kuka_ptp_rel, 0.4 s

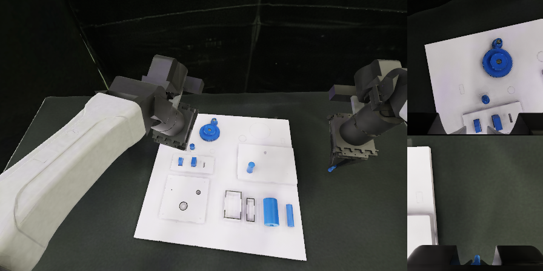R joints -13 117 97 -58 -1 0, 387 -337 63, 19 -4 -98, -22 -98 -1, 10. L joints -24 130 118 -51 0 0, 466 38 78, 41 -19 -89, -41 -91 0, 29. Camera 182 -21 533, 57 -1 -82, -7 -100 -4

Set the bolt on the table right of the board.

R: PTP_REL {A1 -0.70, A2 0.40, A3 -3.56, A4 3.78, A5 0.29, A6 0.06}
R: GRIP(0.0)
L: PTP_REL {A1 -0.69, A2 1.06, A3 1.40, A4 0.15, A5 0.12, A6 0.22}
L: GRIP(30.1)
